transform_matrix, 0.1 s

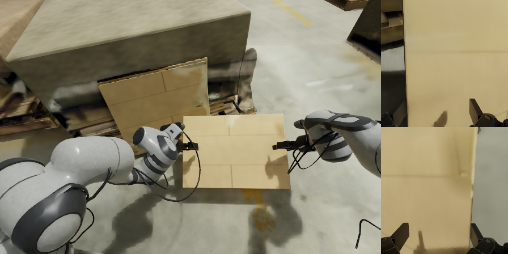R 530 -345 201, 35 50 -79, 22 -87 -44, 88. L 523 95 198, 37 -48 -79, -17 -88 45, 88. Camera -15 7 1012, 64 9 -76, 5 -100 -7
right matrix: 0.910 0.224 0.349 0.530 0.023 -0.867 0.497 -0.345 0.414 -0.445 -0.794 0.201; gripper: 0.088
left matrix: 0.912 -0.168 0.374 0.523 0.035 -0.877 -0.479 0.095 0.408 0.450 -0.795 0.198; gripper: 0.088

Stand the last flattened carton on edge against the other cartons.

right matrix: 0.892 0.279 0.356 0.538 0.054 -0.848 0.527 -0.310 0.448 -0.451 -0.772 0.214
left matrix: 0.894 -0.177 0.412 0.514 0.053 -0.871 -0.489 0.106 0.446 0.459 -0.769 0.214
